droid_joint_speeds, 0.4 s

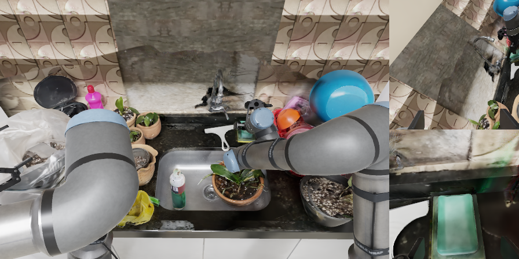R joints -64 -120 -111 -6 72 25, 707 -199 78, 60 -5 -79, -8 -100 0, 88. L joints 18 -73 -102 -177 52 230, 263 460 482, 82 -55 -11, -39 -42 -82, 87. Camera -155 46 957, 70 0 -72, 1 -100 0

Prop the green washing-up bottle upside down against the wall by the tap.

[0.01, 0.03, -0.03, -0.01, -0.02, 0.02, 0.00, 0.00, 0.00, 0.00, 0.00, 0.00, 0.00, 0.00]
